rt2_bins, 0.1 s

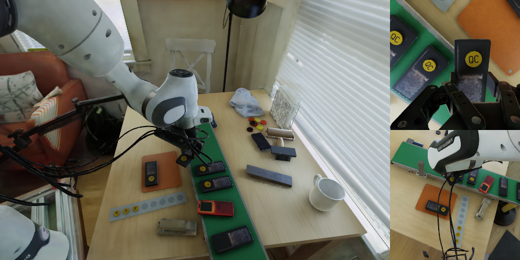R 533 80 98, 2 -1 -100, -41 91 -2, 50. Camera 303 -359 679, 38 63 -68, 85 -53 -2

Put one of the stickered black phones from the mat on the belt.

0 134 126 128 128 128 114 167
